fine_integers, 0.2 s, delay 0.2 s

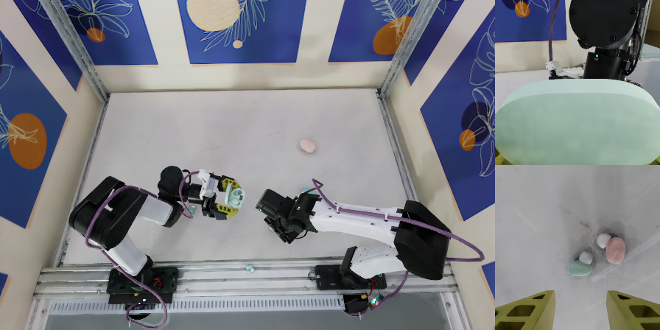R 145 -95 54, 23 17 -96, -69 -67 -28, 35. L 183 24 168, -18 -98 -1, -98 18 0, 58. Camera -179 -9 961, 52 0 -86, -2 -100 -1
14493,-9488,5396,-26571,11275,-2213,3494,18314,2363,16759,10817,-12941,10686,5806

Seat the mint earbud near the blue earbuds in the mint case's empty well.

14082,-8945,4996,-26381,11322,-1694,3586,18302,2370,16749,10812,-12945,10677,1772
